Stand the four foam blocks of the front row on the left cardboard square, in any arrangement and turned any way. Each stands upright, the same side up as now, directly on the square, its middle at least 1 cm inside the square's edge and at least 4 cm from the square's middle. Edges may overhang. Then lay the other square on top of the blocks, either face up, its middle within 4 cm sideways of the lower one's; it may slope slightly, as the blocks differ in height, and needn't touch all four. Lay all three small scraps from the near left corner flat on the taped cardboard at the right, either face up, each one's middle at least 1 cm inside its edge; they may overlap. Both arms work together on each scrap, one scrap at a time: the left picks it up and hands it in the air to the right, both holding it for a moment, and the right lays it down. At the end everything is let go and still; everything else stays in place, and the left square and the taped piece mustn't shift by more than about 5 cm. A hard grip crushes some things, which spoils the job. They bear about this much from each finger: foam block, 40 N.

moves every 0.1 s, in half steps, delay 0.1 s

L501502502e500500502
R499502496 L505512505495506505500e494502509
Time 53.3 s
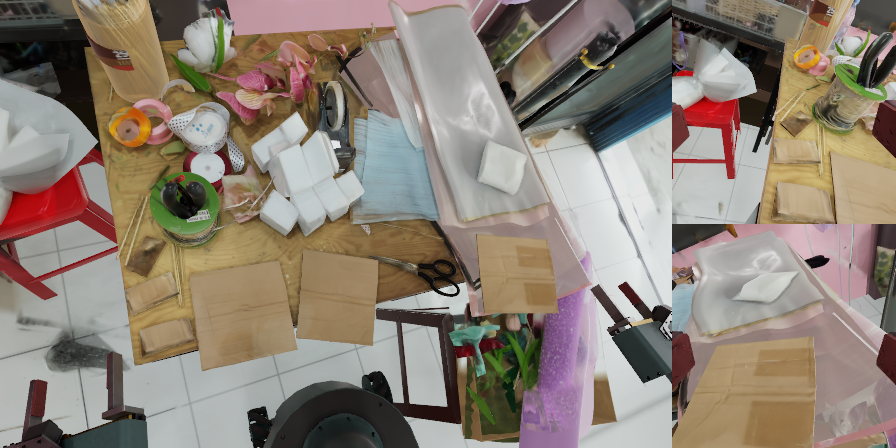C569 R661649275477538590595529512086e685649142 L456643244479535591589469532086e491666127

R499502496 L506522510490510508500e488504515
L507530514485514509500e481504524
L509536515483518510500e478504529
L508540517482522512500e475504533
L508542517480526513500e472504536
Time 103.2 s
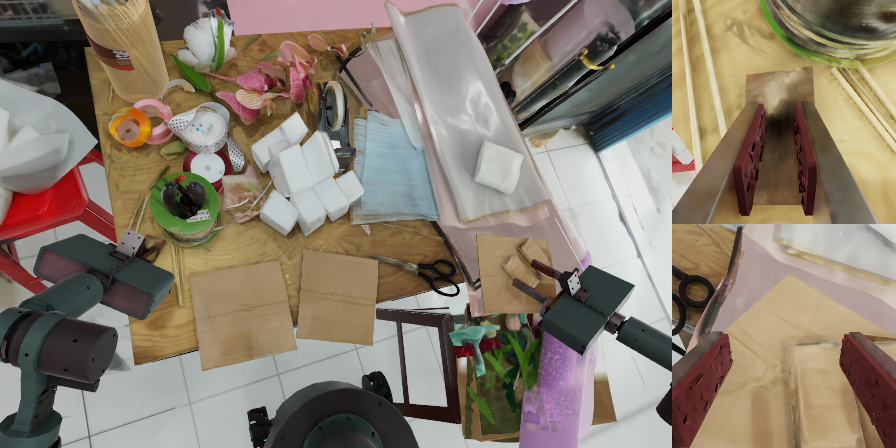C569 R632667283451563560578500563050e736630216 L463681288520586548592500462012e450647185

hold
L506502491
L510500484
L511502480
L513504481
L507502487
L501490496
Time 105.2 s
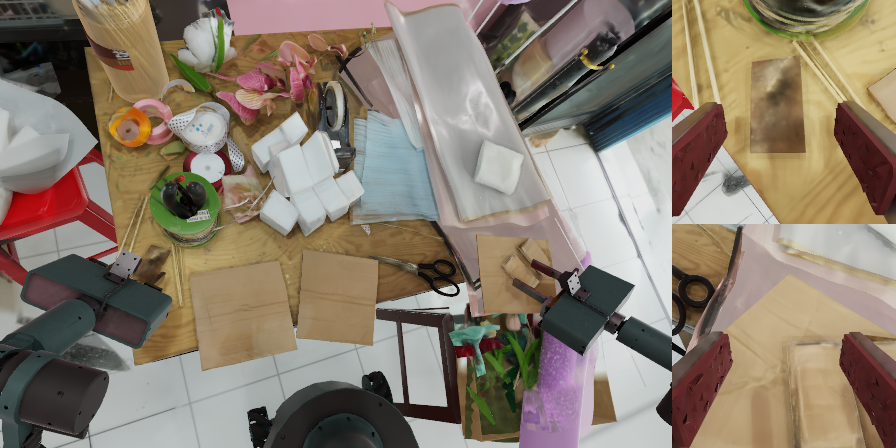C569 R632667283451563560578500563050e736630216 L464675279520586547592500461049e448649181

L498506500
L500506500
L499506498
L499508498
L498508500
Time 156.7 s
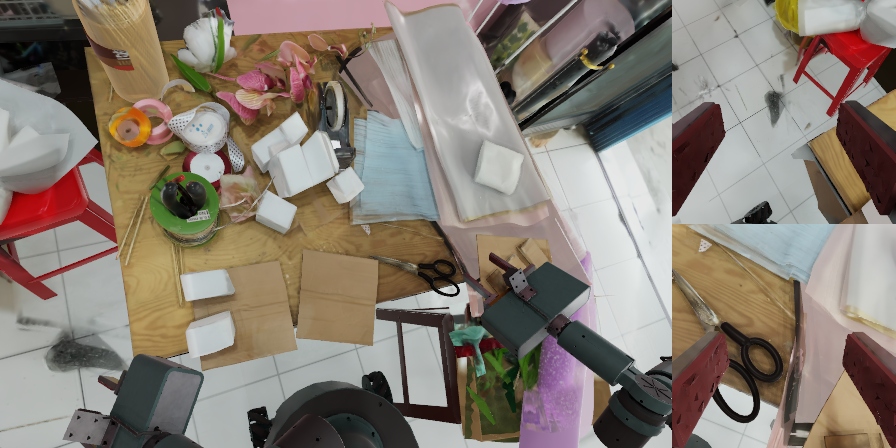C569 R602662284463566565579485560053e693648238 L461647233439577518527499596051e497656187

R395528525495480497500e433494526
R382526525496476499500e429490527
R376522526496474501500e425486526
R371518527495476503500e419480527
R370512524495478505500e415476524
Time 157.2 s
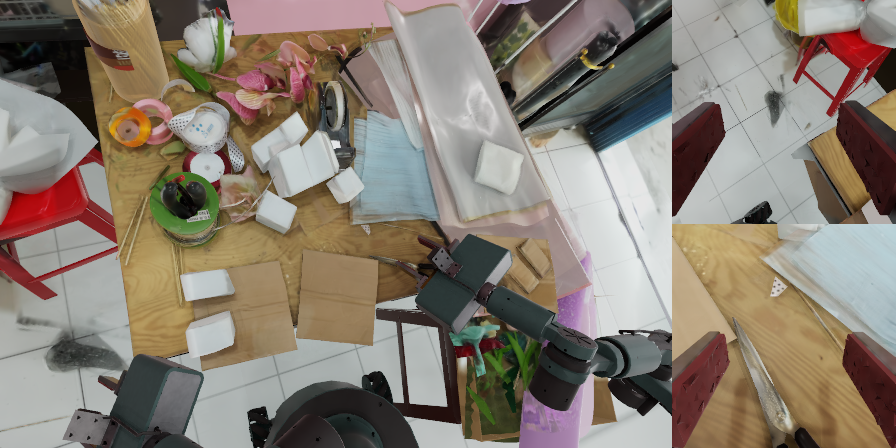C569 R571669291451570553563486576053e674645245 L461647233439577518527499596051e497656187

R372502523496478507500e414472519
R377492520498480510500e418468514
R386486518498482510500e422466513
R397482517499484510500e428464508
R409480516499488510500e435468504
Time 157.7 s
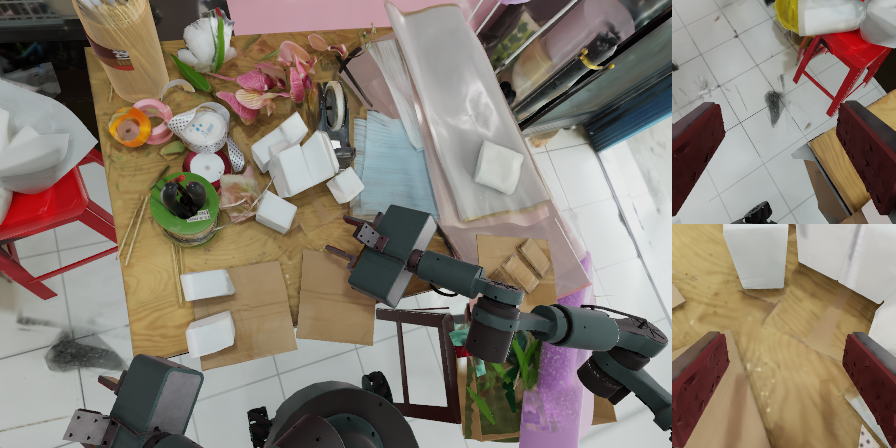C569 R538669297437567540548493587053e653637249 L461647233439577518527499596051e497656187

R424478514500492508500e444470500
R440478509500494508500e455474499
R457482506500494506500e469482498
R476490504e484490500
R491498502e494496500
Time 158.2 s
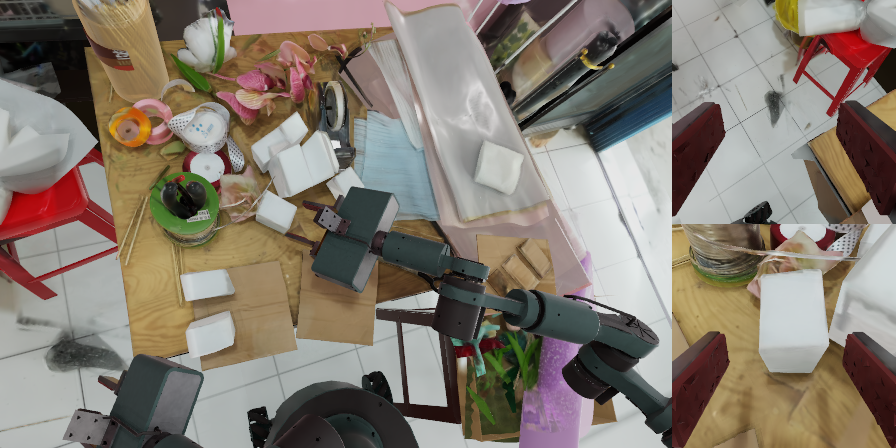C569 R522664300430562536542495591053e641631250 L461647233439577518527499596051e497656187

hold
hold
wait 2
R494502507502498500506
R490504516501498502506
R491508512
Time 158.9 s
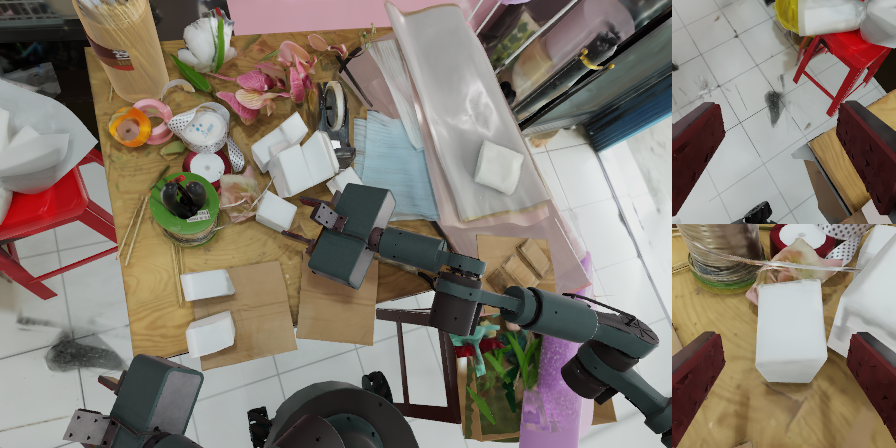C569 R520664302429561535541495591058e640629250 L461647233439577518527499596051e497656187

R490514506e499476518
R491516504e501472521
R494516507
R495518505
R495516505
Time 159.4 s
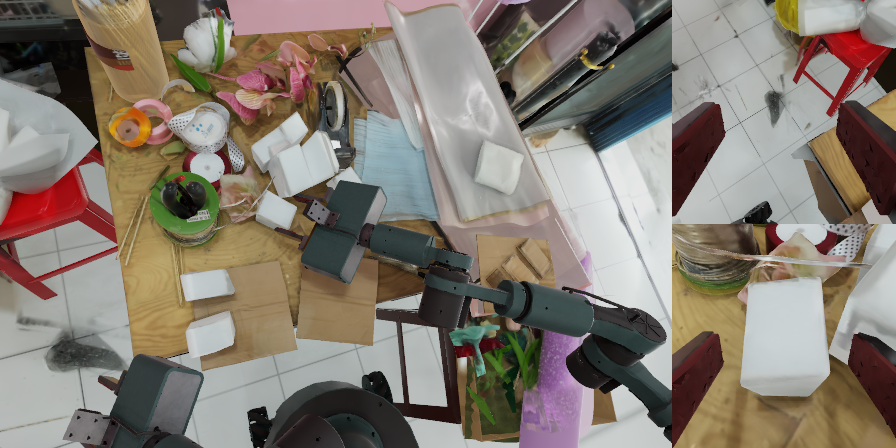C569 R518668304429561535541495591058e638626252 L461647233439577518527499596051e497656187

R491516504e492480508
R491516504e491478510
R497508505502500499471
R500502502500500498471
R500500498500500500485
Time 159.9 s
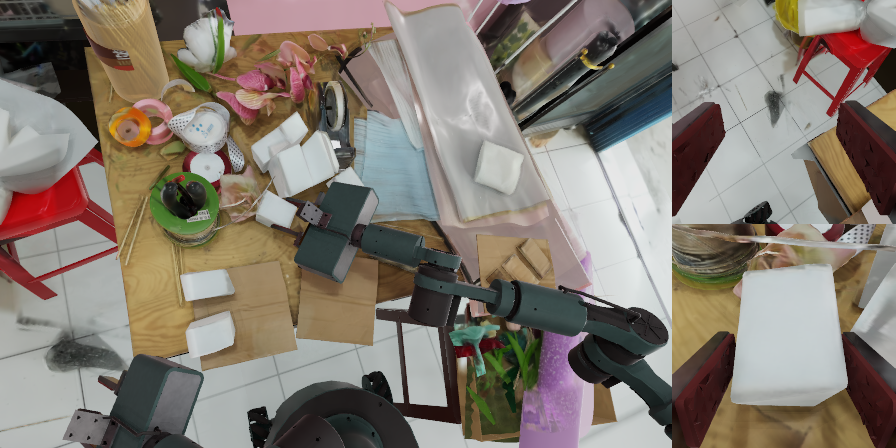C569 R516671304429561535541495591040e636623252 L461647233439577518527499596051e497656187

R500500500500500500494
R500500500500500500494e503486511
R500500500500500500494e505484512
R505488497500498500505
R510478492
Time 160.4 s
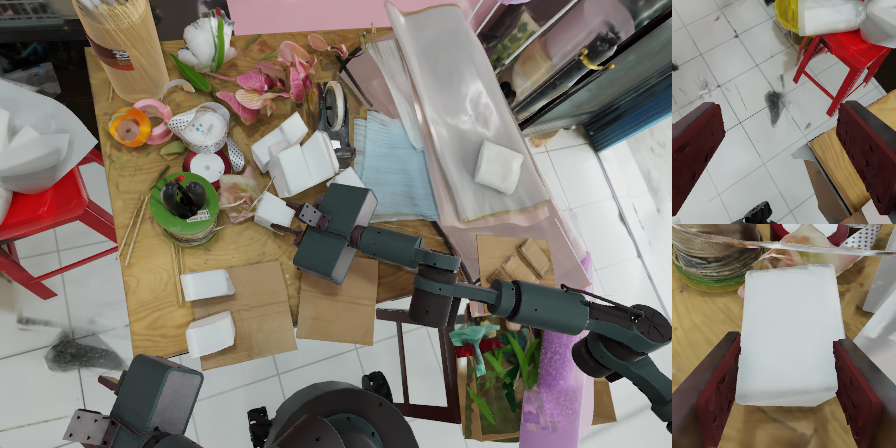C569 R516670303429561535541495591035e636621254 L461647233439577518527499596051e497656187

R504466460
R496454429
R495472453
R499498487e501506496
R502506499e499506496
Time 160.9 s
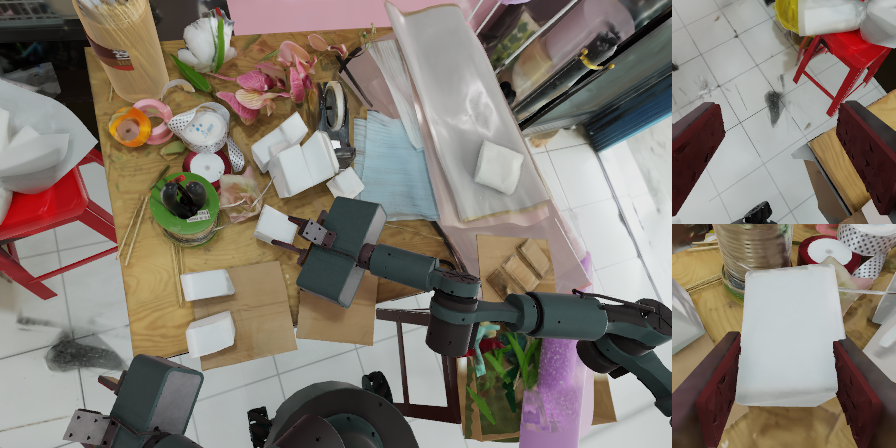C569 R516661295428560535541495591035e640622255 L461647233439577518527499596051e497656187

R500506498
R499504496
R501504496
R500504498
hold
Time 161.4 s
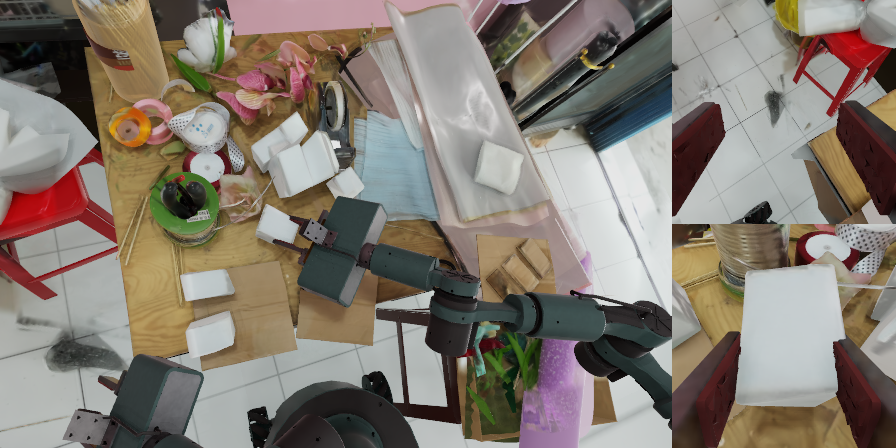C569 R516662294429561535541495591035e640623254 L461647233439577518527499596051e497656187

hold
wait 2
R494510466e497514489
R489524406e493538469
R489522398e492540467
R494508451e494518484
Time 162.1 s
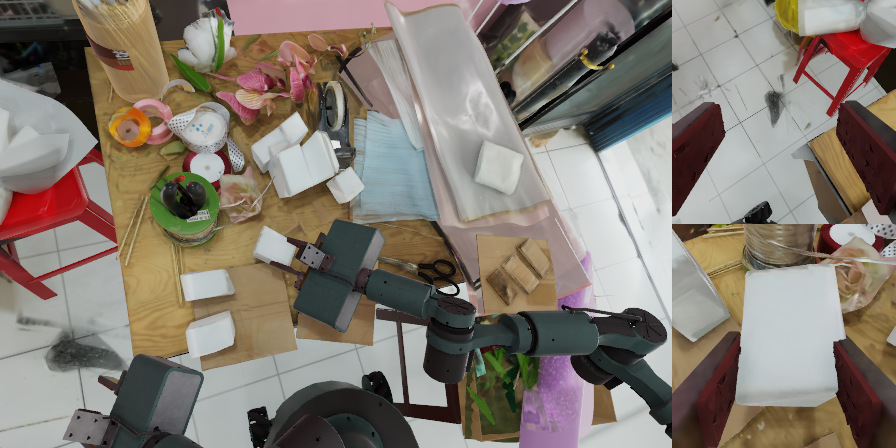C569 R515665283429561535541495591035e640627252 L461647233439577518527499596051e497656187

R498500491
R501500502
hold
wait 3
R500508500
R500514500
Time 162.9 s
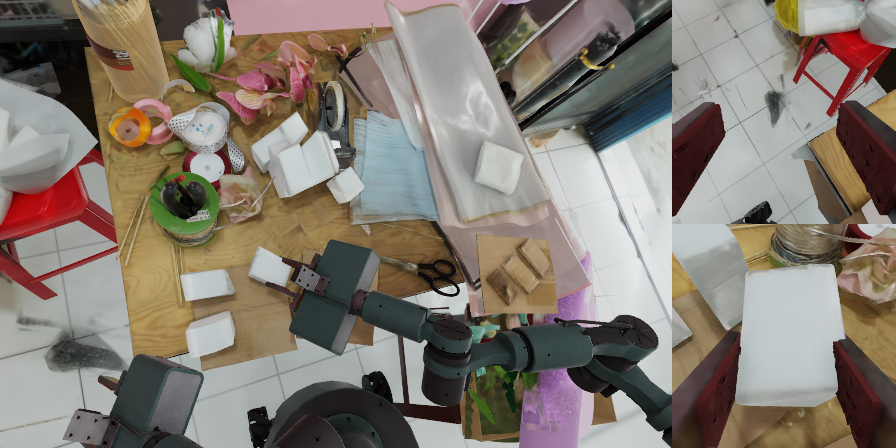C569 R514666278429561534540495591035e639629250 L461647233439577518527499596051e497656187

R500516500500502498500
R500516500e494518482
R500508500500500500521e496518483
R499502498498500500521
R500500500500500500509
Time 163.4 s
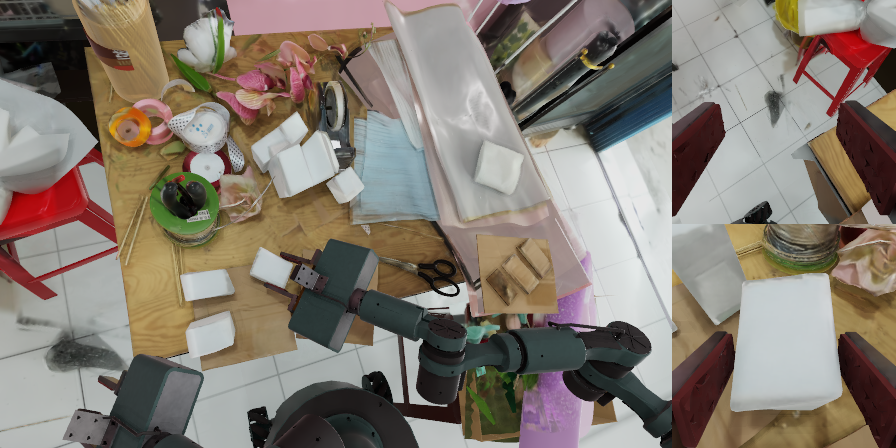C569 R515669279430561536541495591051e639632247 L461647233439577518527499596051e497656187

hold
R512490495
R521482489
R525478490e519516497
R526478488e518518494
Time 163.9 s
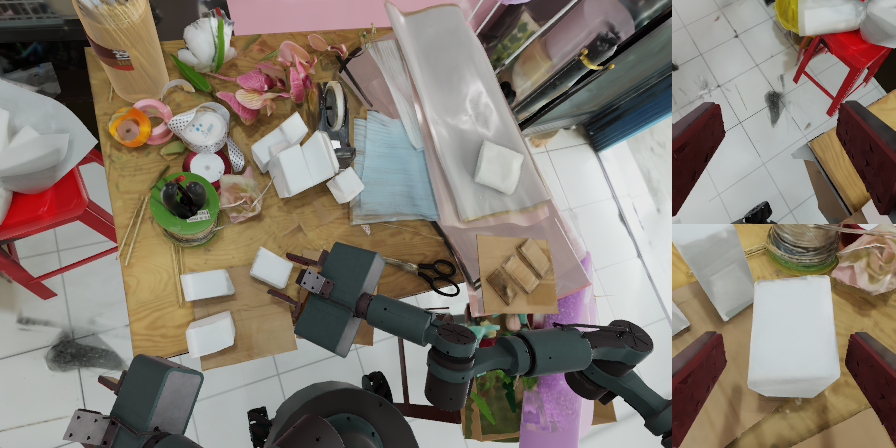C569 R517666277429561535541495591055e640632248 L461647233439577518527499596051e497656187

R528474511499516498500
R531468539500532494500
R516480525501520496500
R501494502
hold
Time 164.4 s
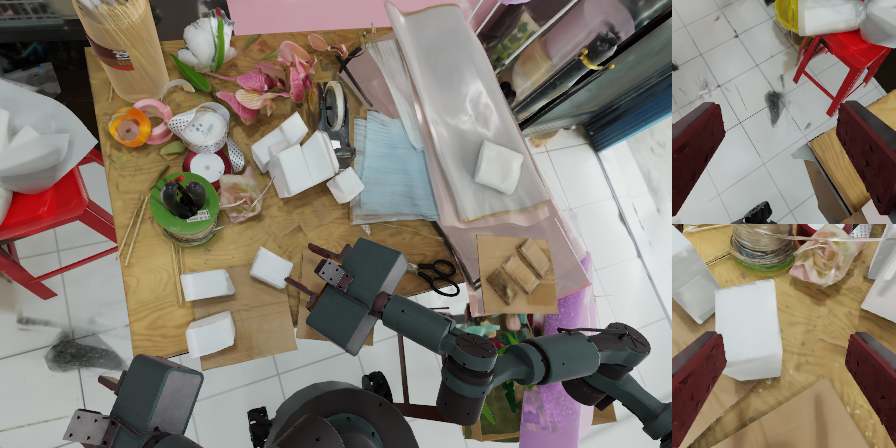C569 R523661281437563545554494584055e641633248 L461647233439577518527499596051e497656187

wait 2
R546506578499520496500e516490519
R643510716499560489500e547470549
R669500733501566490500e553466553
R586496609501530496500e527484525
R513498516
